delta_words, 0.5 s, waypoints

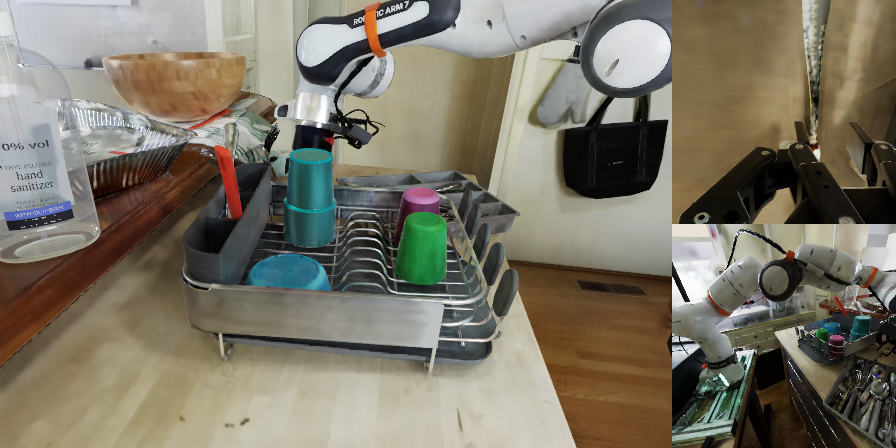R -49 365 778, -11 94 -32, 4 -32 -95, 32. Camera 405, 2 44 90, 100 -4 0

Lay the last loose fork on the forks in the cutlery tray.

R left 5 down 26 near 3 ccw 1 open 1
